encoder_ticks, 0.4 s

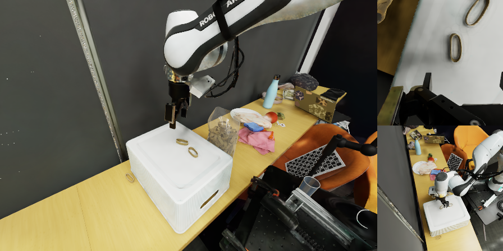R joints -7 23 10 -101 -2 126 -14, 657 27 256, 2 4 -100, -30 95 3, 88. Camera 302 377 586, 54 -62 -57, -75 -66 2
1964,2309,2163,898,2021,3482,1885,88

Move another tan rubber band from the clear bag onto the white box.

1959,2302,2166,891,2024,3482,1876,88
